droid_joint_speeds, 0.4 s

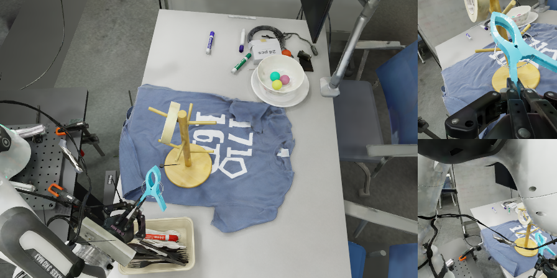R joints -34 33 -19 -123 69 91 41, 438 -194 190, 48 81 -33, 76 -57 -32, 5. Camera 597 -419 997, 4 44 -90, 100 -7 1

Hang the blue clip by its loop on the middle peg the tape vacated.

[-0.23, 0.41, 0.24, 0.43, 0.21, -0.52, 0.23, 1.00]
